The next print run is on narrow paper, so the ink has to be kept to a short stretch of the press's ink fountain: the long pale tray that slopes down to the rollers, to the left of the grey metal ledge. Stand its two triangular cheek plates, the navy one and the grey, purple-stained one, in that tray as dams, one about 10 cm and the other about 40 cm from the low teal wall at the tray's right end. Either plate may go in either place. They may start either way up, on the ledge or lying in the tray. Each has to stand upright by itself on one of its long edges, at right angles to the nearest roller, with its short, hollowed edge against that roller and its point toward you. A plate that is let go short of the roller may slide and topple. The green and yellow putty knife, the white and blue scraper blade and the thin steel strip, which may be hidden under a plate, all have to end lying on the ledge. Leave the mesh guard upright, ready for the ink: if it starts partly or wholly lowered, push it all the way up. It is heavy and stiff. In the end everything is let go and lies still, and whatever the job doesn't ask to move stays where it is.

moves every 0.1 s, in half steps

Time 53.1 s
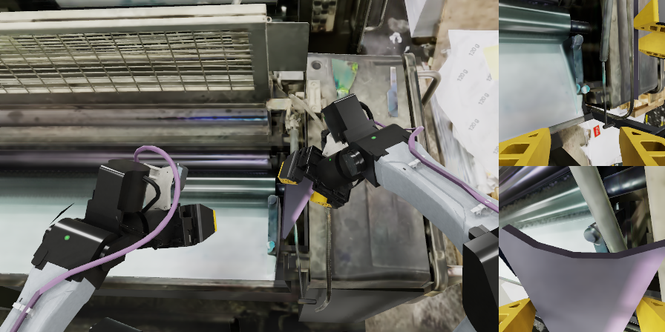C564 R511692329442581507576557469065 L471674307555577533583446489043

R412446500516498538490 L558486533507494485500
R416444498517496536490 L552484536509494488500
R434444502516496530490 L536486534510492490500
R441444506516496528490 L527492535511490494500
R448448503515496526490 L523494536513490495500
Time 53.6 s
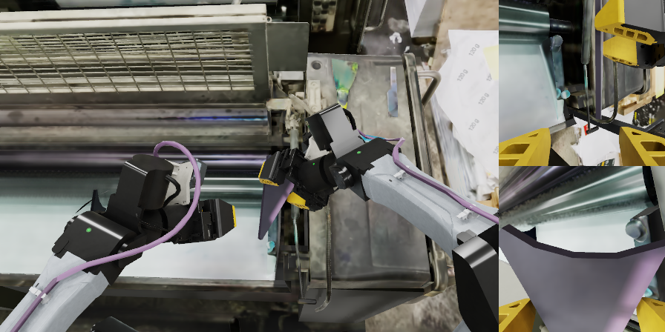C564 R500690329433573510568567471065 L479674309559574532580441489043

R451454500513496523490 L520500533511492496500
R454456496512496521490 L516506532511492498500
R455456499512496521490 L515508528510492500500
R457458499510496521490 L515510524508494500500
R460460497510494519490 L513514523508494500500
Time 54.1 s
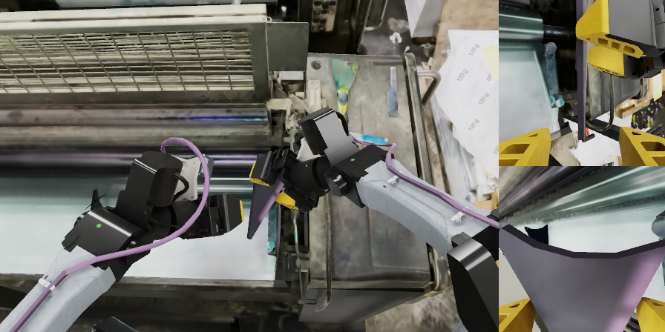C564 R496689329428569511564572472065 L482674312560573533579440489043

R462462498510494519490 L511514523508492500500
R468468495509494514490 L508512518508494500500
R474470496508494512490 L505512515506494499500
R477470495508494512490 L501514513506494501500
R478472495508494512490 L501516513504494501500
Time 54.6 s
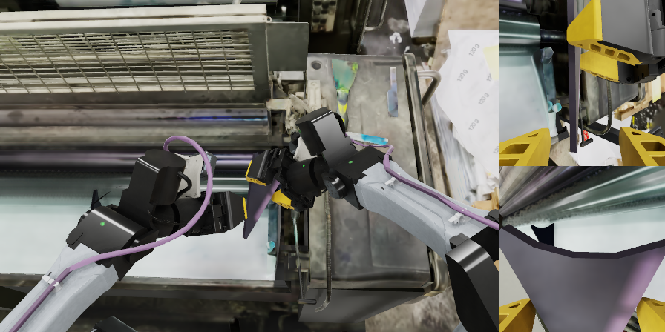C564 R494688329426566512562574472065 L483674313560572534579440488043

R478472495508496510490 L501516513504494501500
R478472495506496510490 L500512510504494501500
R482472496506496510490 L500504508504496501500
R490476500507496508490 L501498506
R495480503505498505490 L501498504
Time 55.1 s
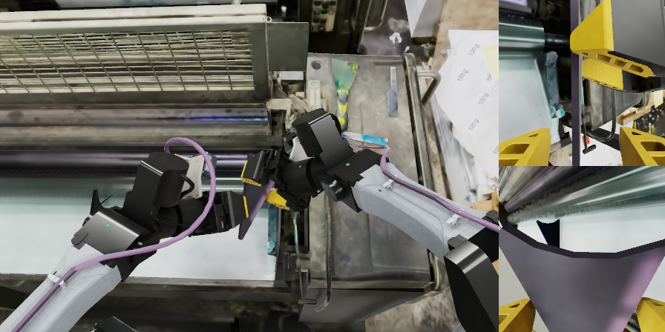C564 R491687328424564511560576475065 L483676314559572537579440489043

R498482502
R500486502
R500486502
R500488502
R500490502
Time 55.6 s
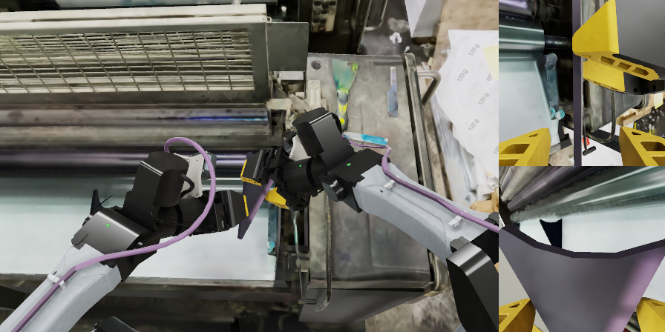C564 R491686328423563512559577475065 L483676314559571538579440489043

R500494502
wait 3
L504510501
L509518504
L516528510
L519528516
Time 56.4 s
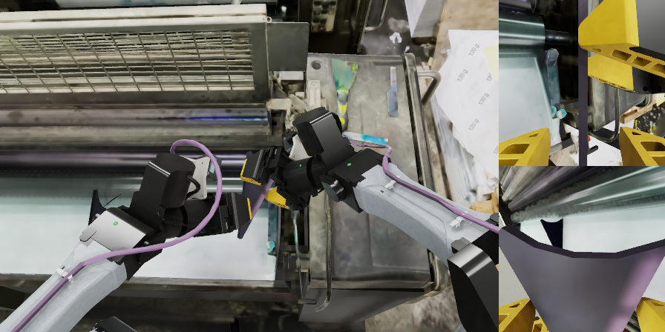C564 R491685328423563512559577476065 L485680314559573535580441489043

L517518518
L516510520504498499500
L515506517507498497500
L515508517
L513508517
